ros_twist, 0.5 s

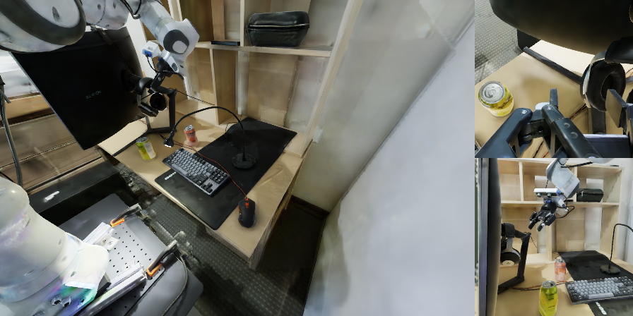R 566 401 320, -46 56 -69, 69 71 12, 54. Camera 159 -420 554, 62 44 -65, 58 -81 0

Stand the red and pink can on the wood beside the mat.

twist: {linear: {x: 0.018, y: -0.089, z: -0.068}, angular: {x: -0.09, y: -0.96, z: 0.78}}
gripper: {position: 0.064}
